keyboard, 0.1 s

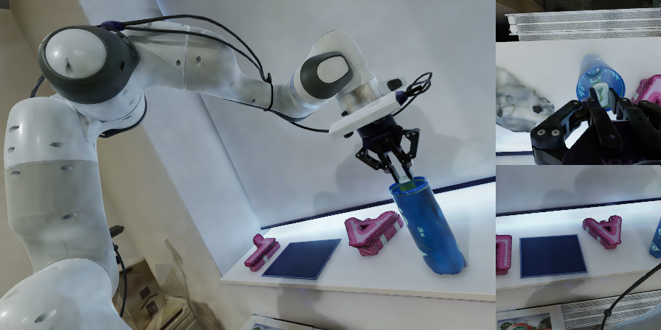R 289 188 512, 3 100 -2, -70 4 71, 22. Camera 421, -1 2 100, 89 45 0

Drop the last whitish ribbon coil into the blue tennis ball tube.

> x16
